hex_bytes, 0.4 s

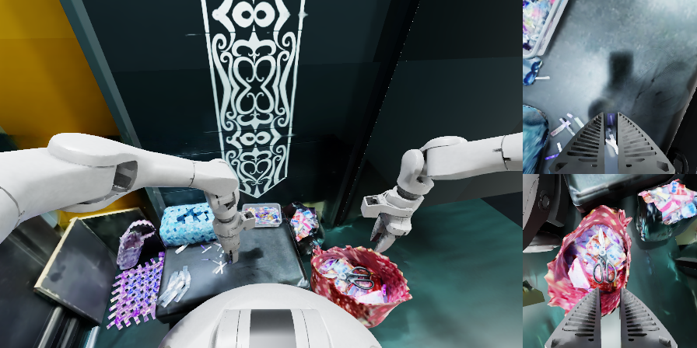R 394 630 413, 0 100 0, 13 0 99, 33. L -106 740 425, 0 100 0, 50 0 -86, 20. Base. Camera 972, 0 62 78, 100 0 0

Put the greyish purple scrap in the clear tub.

800800800800800800B3E806809831800800800D1C800800800
